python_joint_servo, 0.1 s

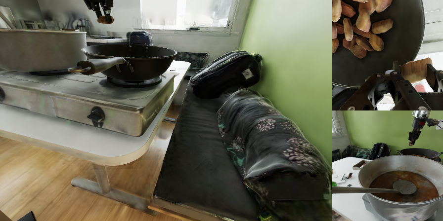R joints -18 1 26 -122 -2 140 0, 611 81 323, 27 1 -96, -15 99 -3, 40. Camera 259 -478 287, 71 50 -50, 60 -80 5
arm.servo_j([-0.313, 0.017, 0.453, -2.128, -0.040, 2.445, -0.004])
arm.gripper.move(0.040)

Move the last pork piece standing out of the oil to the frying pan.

arm.servo_j([-0.340, 0.028, 0.425, -2.195, 0.024, 2.511, -0.161])
arm.gripper.move(0.000)
